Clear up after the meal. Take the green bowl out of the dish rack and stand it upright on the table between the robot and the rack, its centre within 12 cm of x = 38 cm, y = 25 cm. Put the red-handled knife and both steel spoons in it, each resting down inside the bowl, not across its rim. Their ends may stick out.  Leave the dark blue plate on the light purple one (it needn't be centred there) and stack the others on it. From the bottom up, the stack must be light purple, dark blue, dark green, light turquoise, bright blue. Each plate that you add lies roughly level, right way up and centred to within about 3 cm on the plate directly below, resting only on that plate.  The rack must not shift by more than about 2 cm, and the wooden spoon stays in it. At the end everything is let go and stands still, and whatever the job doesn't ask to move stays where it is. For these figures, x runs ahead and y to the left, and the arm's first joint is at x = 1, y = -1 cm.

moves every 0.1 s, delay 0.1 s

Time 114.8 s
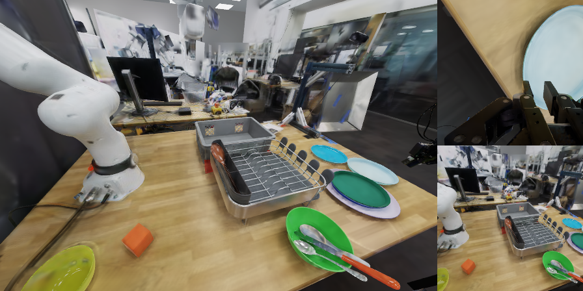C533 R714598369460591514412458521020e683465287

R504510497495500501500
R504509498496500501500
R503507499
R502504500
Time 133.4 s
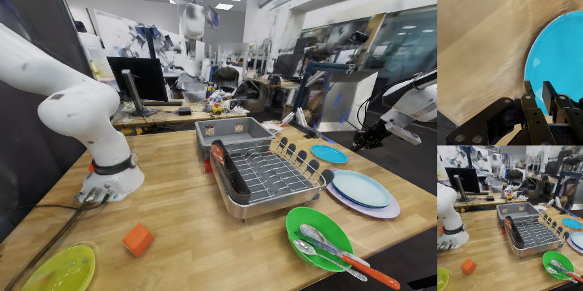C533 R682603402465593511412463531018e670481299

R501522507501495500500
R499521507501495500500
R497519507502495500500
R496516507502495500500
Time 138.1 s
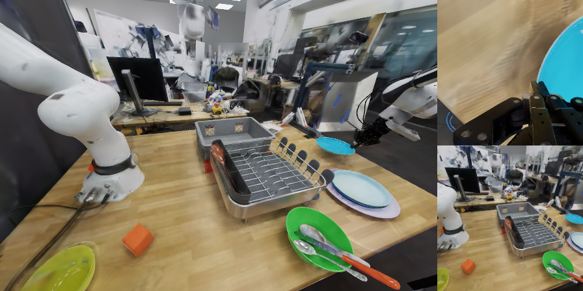C533 R683600405464593509410463522003e670483300

R500498498
hold
R499503501
R499503502
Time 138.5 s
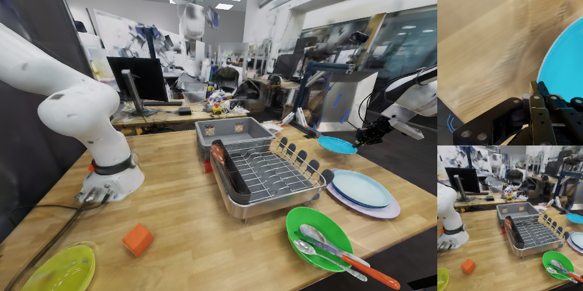C533 R683598403464593508410463523003e670480299

R499502503
R500501504
R500501504
R500501504
R500501504
R500501504
R501501504
R501501503
R501502503
R501502503
R501502502
R501502502
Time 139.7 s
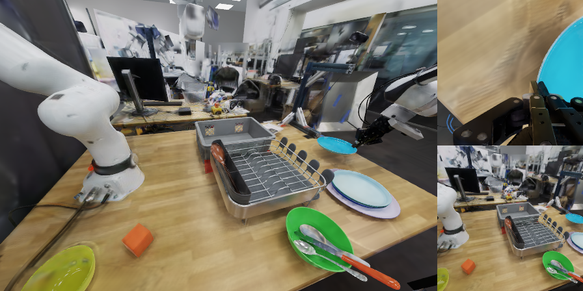C533 R682598404464593508410463523003e670481299

R501502501
R501502501
hold
hold
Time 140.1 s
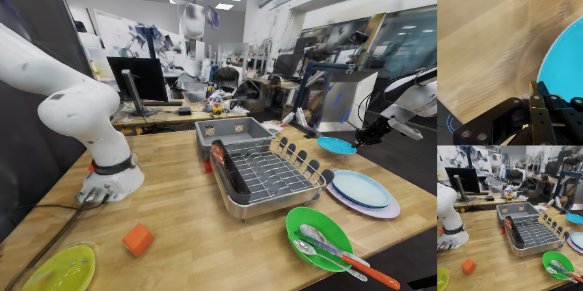C533 R682599404464593509410463523003e670481299

hold
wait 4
R500498486
R500496472500499501498
R500494457500498501498
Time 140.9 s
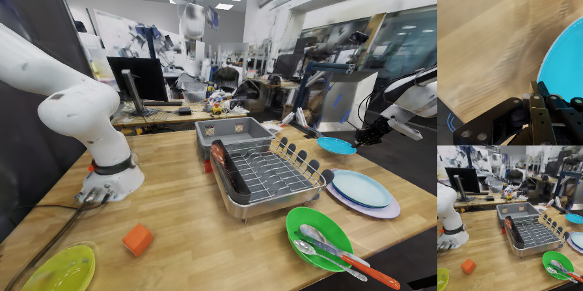C533 R683599404464593509410463523003e671481299

R499489445500496502498
R497484440500495502498
R495481437500495503498
R493481435501496503498
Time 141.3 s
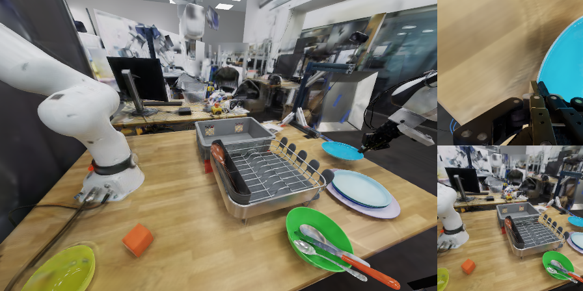C533 R685600393464593507410463522003e672474296

R491482435501496503498
R489484434502496503498
R488486434502496503498
R488487435502496503498
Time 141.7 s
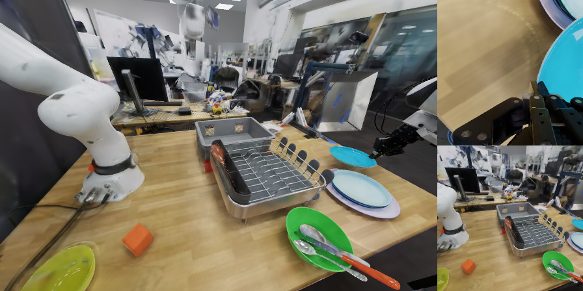C533 R684599379462592506409462518003e673463290

R486489436502497502498
R484491437502497502498
R482492439502497502498
R478496442502497502498
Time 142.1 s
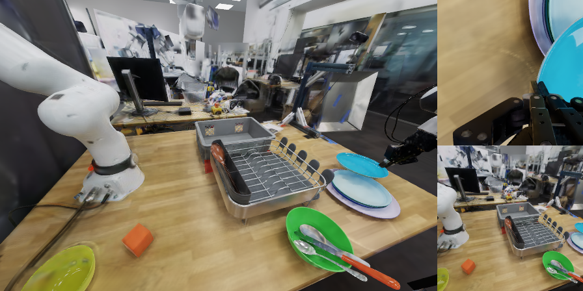C533 R681599364460592504410460515003e673456285

R477498448502497502498
R478499455502497502498
R484496467
R486497475
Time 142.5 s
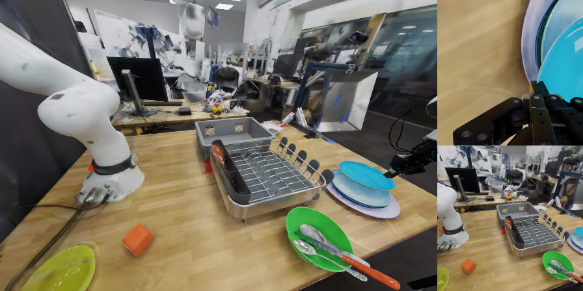C533 R675602352459591503410459512003e672451282

R487498481
R487499484
R488499485
R490499486
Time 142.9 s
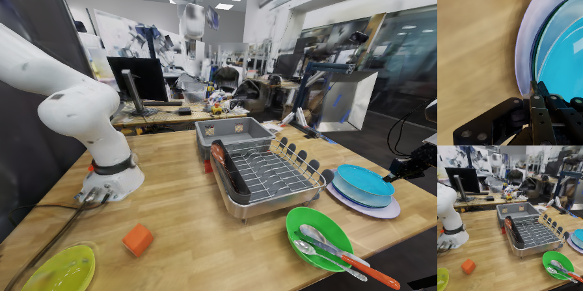C533 R672604348459591503410459512003e671451282

R493497488
R494497489
R494498490
R493499490
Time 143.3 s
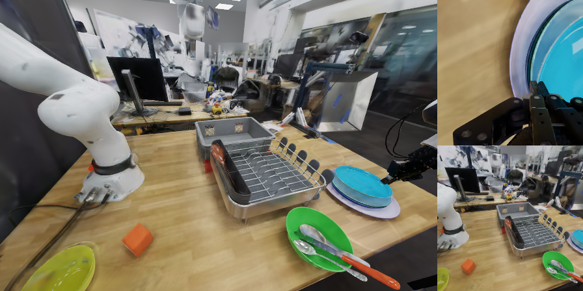C533 R669605347458591503410458512003e671451282

R493500490
R495499490
R497499491
R499498492
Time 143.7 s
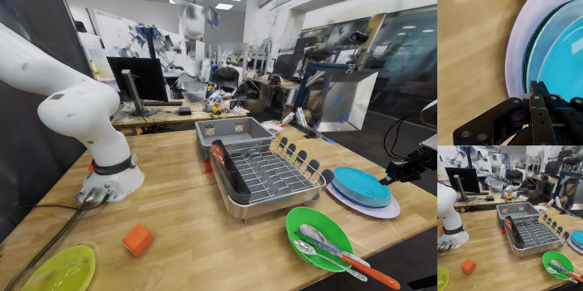C533 R668605347458591503410458512003e671451282

R499498492
R499498492
R499498492
R500497493
R500496495
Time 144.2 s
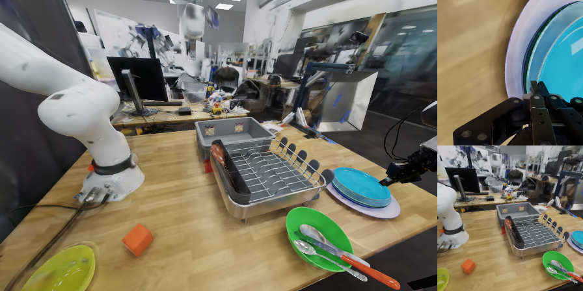C533 R667606346458591504410458511003e671451282

R501495497
R501494498
R501495499
R501497499
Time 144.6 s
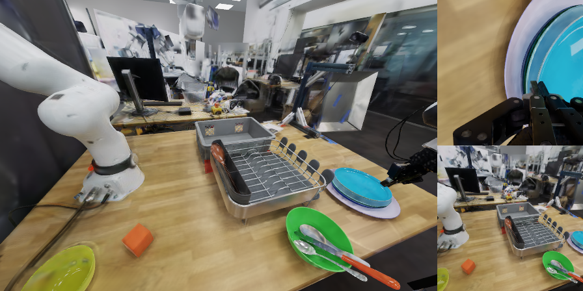C533 R667605345458591504410458511003e670450281

hold
hold
R499502500
R499502501
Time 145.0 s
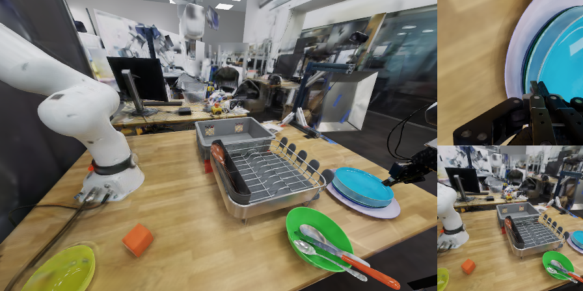C533 R668604344458591505410458511003e670449280

R499502501
R499502501
hold
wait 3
R500501501500500500528
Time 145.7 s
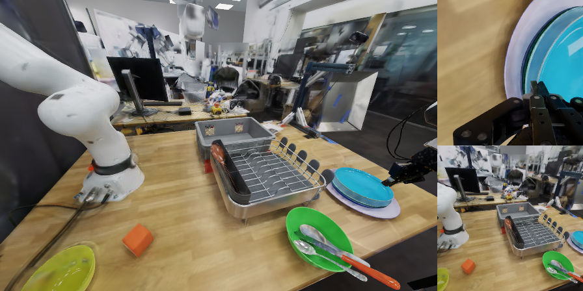C533 R667604344459591504410458511003e670449280

R500501501500500500528
R500501501500500500525
R500501501500500500516
R500501501500500500508
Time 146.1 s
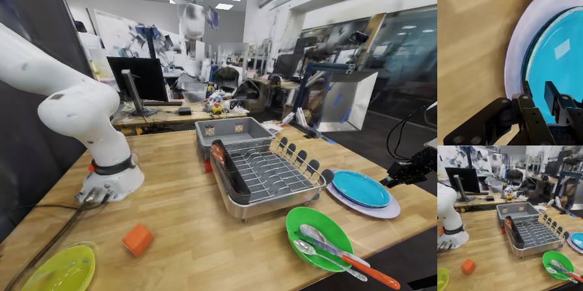C533 R668604344459591504410458511026e670449281

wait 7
R502489500500500497500
R505478500499500494500
R509460499498500488500
R512443497498500484500
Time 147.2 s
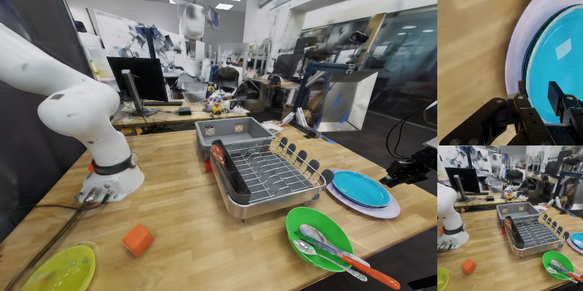C533 R668603345461592504409460511030e668448280

R511432494498500482500
R510427489498500481500
R508436485498501483500
R506446482498501486500
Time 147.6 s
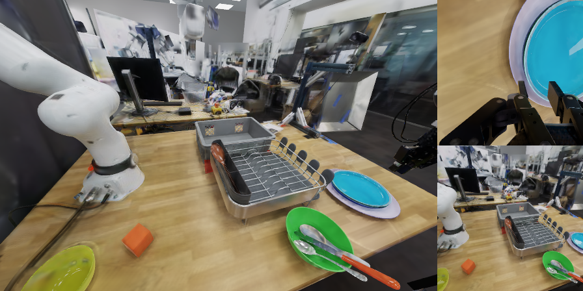C533 R673587349477597503403477510030e660439272

R503465481498501492500
R502480481498501496500
R502491483498501498500
R502496485497501498500
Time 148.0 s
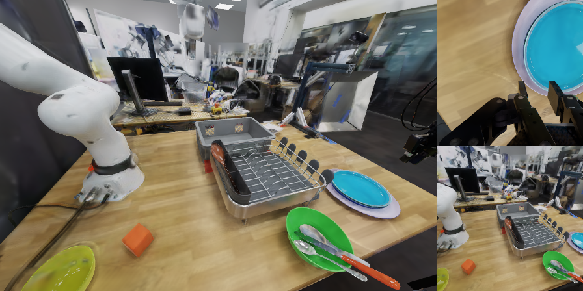C533 R674577348485599503402485511030e656433264

R501496487
R500495489
R499495491
R499494493
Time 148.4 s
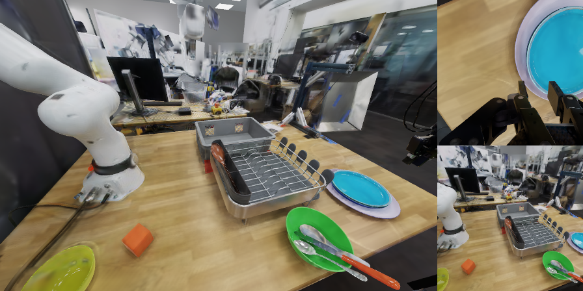C533 R674577345486599501402486512030e656433263

R499495496
R500497498
hold
hold
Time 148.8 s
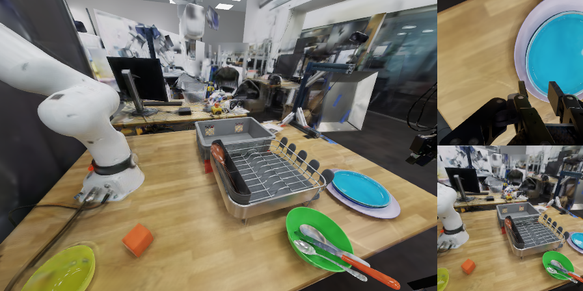C533 R674576344487599501402487512030e656432261

R500502501
R500502502
R500502502
R500502502
R501502502
R501502502
R501502502
R501502502
R501502502
R501502502
R501502502
R501501502
R501500502
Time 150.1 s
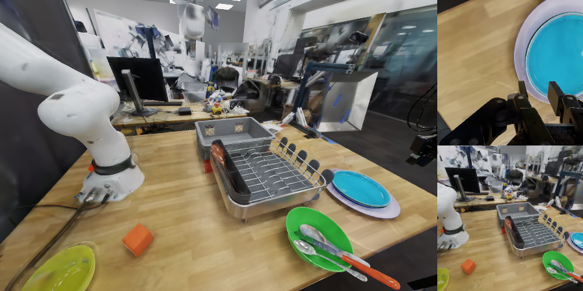C533 R674576344487599500402487512030e656432261

R501500502
hold
hold
hold
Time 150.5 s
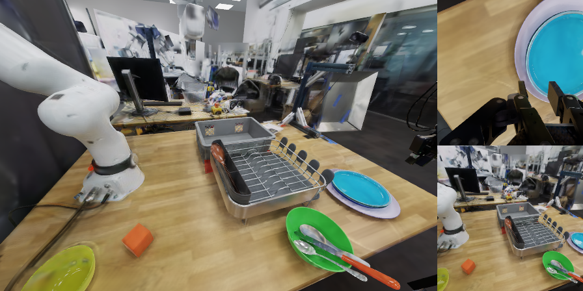C533 R674576344487599500402487512030e656432262

done
